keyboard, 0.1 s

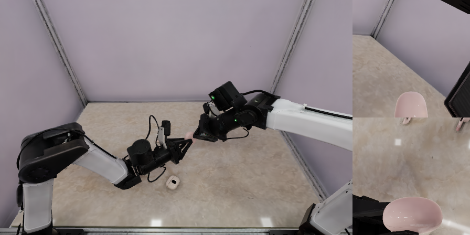R 66 466 426, -57 76 31, 81 57 10, 7. L 32 504 432, 84 -4 55, 45 -51 -73, 20. Camera 674, -1 67 75, 100 2 0

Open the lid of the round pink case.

R> d1 f1 L> f1 x20
